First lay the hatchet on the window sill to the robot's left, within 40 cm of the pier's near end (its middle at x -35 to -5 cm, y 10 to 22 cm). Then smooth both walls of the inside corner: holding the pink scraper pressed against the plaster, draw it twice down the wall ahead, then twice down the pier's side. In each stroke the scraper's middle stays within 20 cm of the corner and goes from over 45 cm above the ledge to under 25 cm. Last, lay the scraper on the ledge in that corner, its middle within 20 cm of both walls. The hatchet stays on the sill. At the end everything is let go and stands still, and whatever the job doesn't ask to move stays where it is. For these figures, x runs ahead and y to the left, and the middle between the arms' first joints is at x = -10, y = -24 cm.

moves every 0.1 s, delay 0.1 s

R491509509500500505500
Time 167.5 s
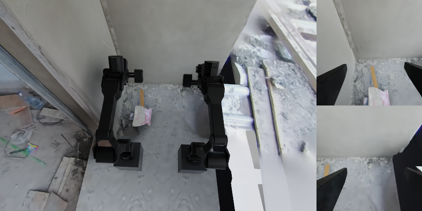C562 R553669380502566575600502496086 L459665387503561579600500495086

R483519519501500509500
R470534528500501516500
R461543532499501520500
R454551528498501522500
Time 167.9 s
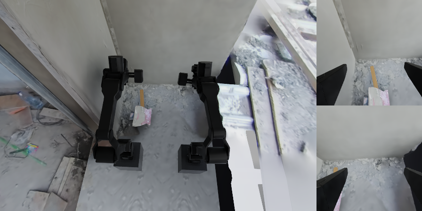C562 R542682390490566575597522494086 L459665387503561579600500495086

R451554523497500522500
R449555516496500523500
R449556510495500523500
R450557500493500522500
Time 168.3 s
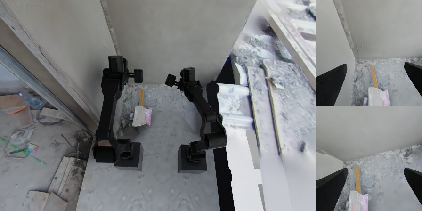C562 R523704396471564571586550491086 L459665387503561579600500495086

R450557494492500521500
R452556486490500521500
R454557480489500520500
R457557473488499519500
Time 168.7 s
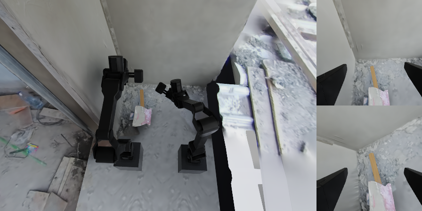C562 R503727391453562563569570483086 L459665387503561579600500495086

R461557469488499519500
R467555465488499517500
R471554464488499515500
R480548471491500510500
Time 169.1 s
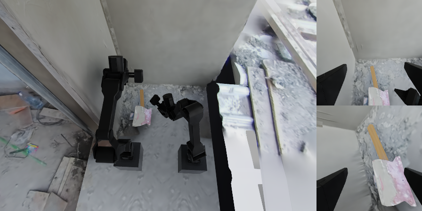C562 R490750378439559553551580470086 L459665387503561579600500495086

R487542478493500507500
R493532488496500504500
R496525492
R498511498
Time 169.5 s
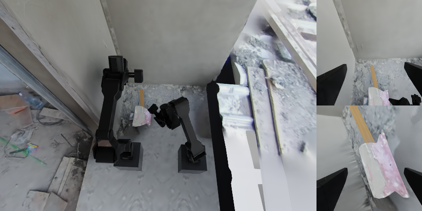C562 R486763372435558549546581465086 L459665387503561579600500495086

R500503501
hold
hold
hold
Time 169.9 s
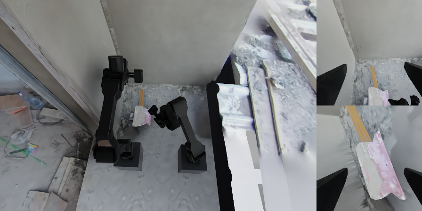C562 R486765371435558549546582465086 L459665387503561579600500495086

hold
R495506505
R491514510
R486515513
R483513513
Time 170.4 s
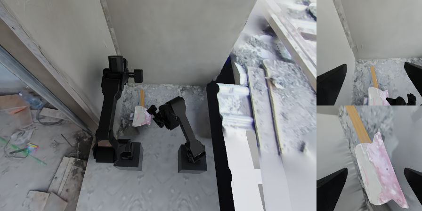C562 R483769375434558549546582465086 L459665387503561579600500495086

R482508514
R482505514501500501500
R485503511
R489502509
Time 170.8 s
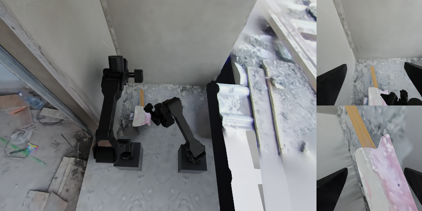C562 R476771380434557549546582466086 L459665387503561579600500495086

R493501505
R496500503
R500496498506499500495
R502492494512498500495
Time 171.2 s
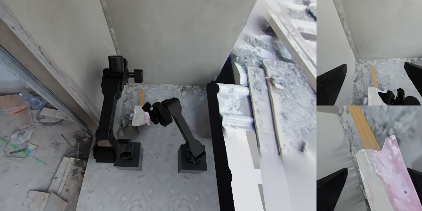C562 R474771381434556550545583467085 L459665387503561579600500495086

R503491493515497500480
R502491494515496500487
R501491496515496500476
R501491496515497500491
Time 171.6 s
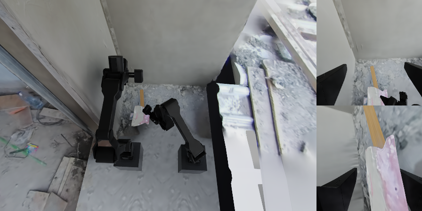C562 R475767379431544557546588489056 L459665387503561579600500495086

R501492498509498500475
R500493499503499500492
R499494500500500500460
R498493500500500500477
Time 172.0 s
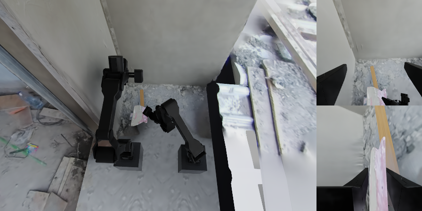C562 R475765378430539559547588497017 L459665387503561579600500495086

R499495500500500500483
R500497500
R500492500
R500486500
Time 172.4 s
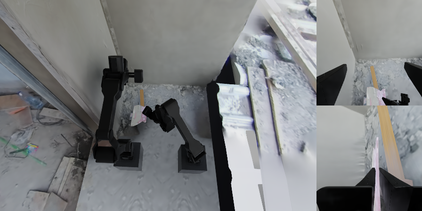C562 R474763378430540559547588497003 L459665387503561579600500495086

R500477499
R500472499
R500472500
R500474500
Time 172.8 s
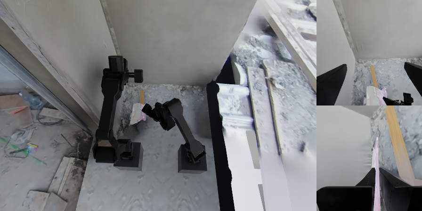C562 R474753378430539559547588497003 L459665387503561579600500495086

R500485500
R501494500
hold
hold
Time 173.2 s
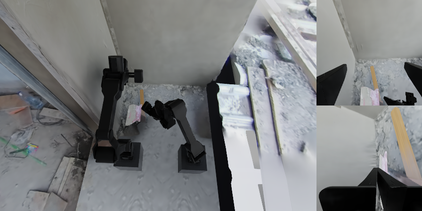C562 R474748378430539559547588497000 L459665387503561579600500495086

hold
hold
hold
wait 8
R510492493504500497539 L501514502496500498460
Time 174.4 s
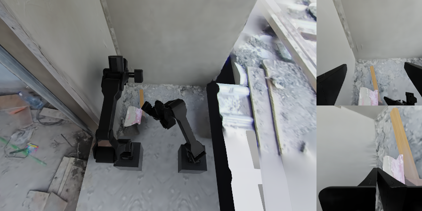C562 R474748378430539559547588497000 L459665387503561579600500495086

R521483486507499495539 L502528504492500496460
R533471496520497482530 L504550504486499494465
R541464510532496471508 L505562503482498492486
R542463523538496463500 L505571499479497491506
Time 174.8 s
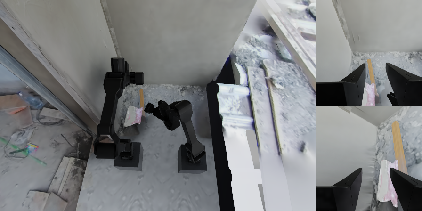C562 R484740376434538564560579514040 L460678388506571570600495497033

R541465529538496460500 L505571496479497491500
R540465533535497457500 L505571489479496491500
R540466534533498455500 L505570485478495491500
R541464533530498454500 L505569479478495491500
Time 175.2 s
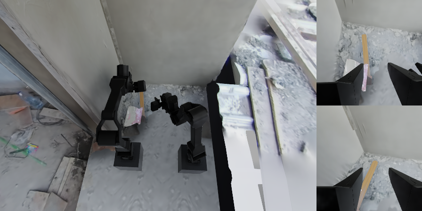C562 R500726388450534579586519547038 L462706385513587547598483505036

R543463531528498452500 L504568475478494491500
R545461528525499450500 L504566470479493491500
R546459526523500449500 L505564467479493492500
R548457521520501449500 L504560465480494493500
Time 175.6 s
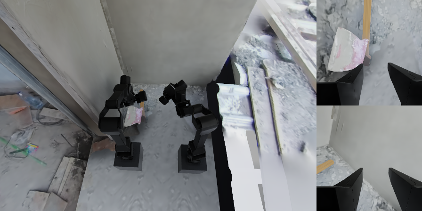C562 R518711400468530590572446543038 L463733375521596520595475520036

R548457518517501449500 L503555465482494493500
R543461513512502455500 L501546470486495495500
R536466509509502461500 L500540475489496496500
R527475505506502471500 L498530484494497498500
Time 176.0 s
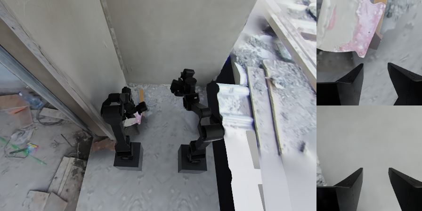C562 R537693407488524596515405526038 L464756361528596499591474533036

R521480503504502477500 L498523490497498499500
R511490501501501488500 L499512496
R504496500500500496500 L500504498
hold
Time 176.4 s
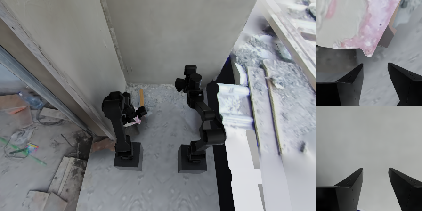C562 R543689408494523597495403523038 L463761358529596497590474536036

hold
hold
hold
L501513498
L501525497
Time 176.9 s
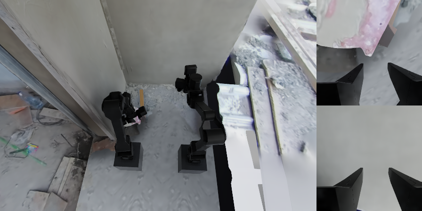C562 R543689408494523597495403523038 L463762358529596497590474536036

L503528496
L504524497500499499500
L504518498
L504515499
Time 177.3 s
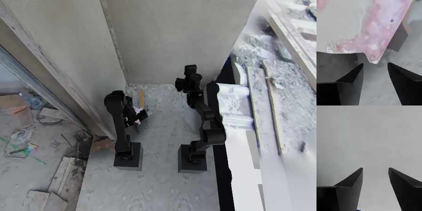C562 R543689408494523597495403523038 L465773357529596497589474537036

L502509501
L500504503
L498501505
L498502505
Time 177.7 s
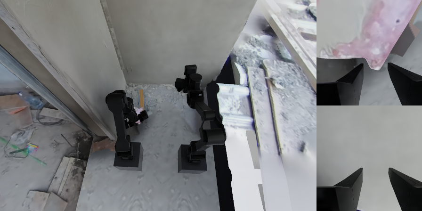C562 R543689408494523597495403523038 L465775357529596497589474537036

L499502505
L499502503
hold
hold
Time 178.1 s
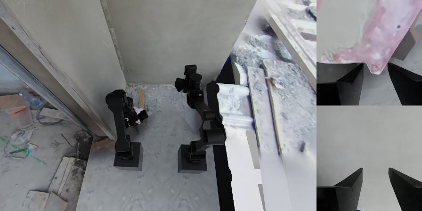C562 R543689408494523597495403523038 L465776358529596497589474537036

L500500501500500500464
L500500501500500500464
L500500500500500500477
L500500501501500500479
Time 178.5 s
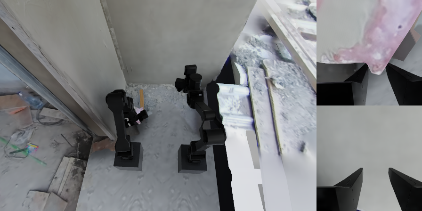C562 R543689408494523597495403523038 L465776358529596497589474537022

L500500500500500500479
L500500500500500500479
L500497500
L500494500
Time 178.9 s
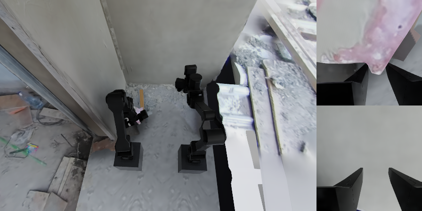C562 R543689408494523597495403523038 L465776359529596497589474537022

L500489499
L500484500
L500479500
L500476499
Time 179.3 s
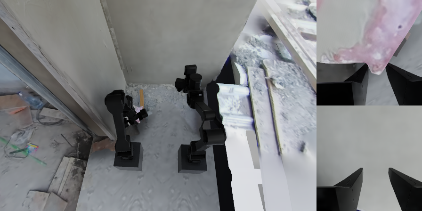C562 R543689408494523597495403523038 L465771359529596497589474537022

L500485500
L500495500
hold
hold
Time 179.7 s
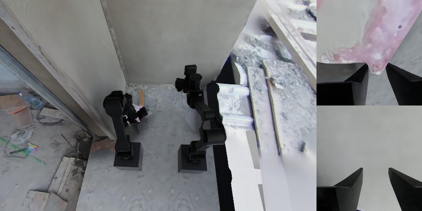C562 R543689408494523597495403523038 L465766358529596497589474537022

hold
L499490501500505501490
L498480501499510502490
L497477500499517503490
L496479499498521503490
R488508496500496501500 L496482498498523502490
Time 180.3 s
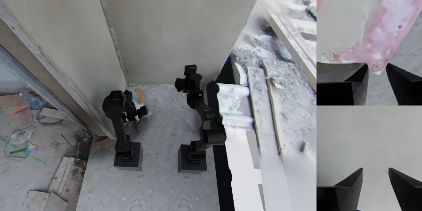C562 R543689408494523597495403523038 L463758359525596491596477518022

R476517491499493503500 L496483498497524501490
R460530483497488504500 L496484497497524501490
R452536477496485505500 L495484498497524501490
R448538470495482505500 L495485497496523500490
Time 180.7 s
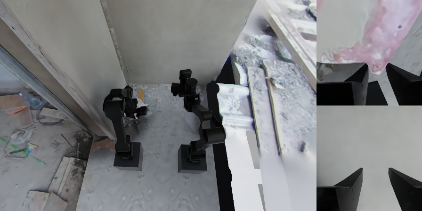C562 R529698402478525594497403525038 L462751359519596480597478487022

R450538466495482505500 L496485497496523499490
R453537460495483505500 L496485496496523498490
R454535457494483506500 L496485496496524498490
R457532452493482505500 L495484497495523498490
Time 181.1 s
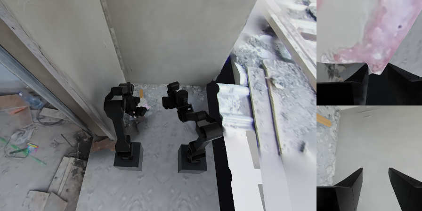C562 R510712387455529584497405531038 L460745357514594470587474458022

R459531450493482505500 L495484497495523497490
R463529447493482504500 L495485497495522497490
R465527446493482504500 L496485497495520497490
R470523453494484504500 L497488497496516497490
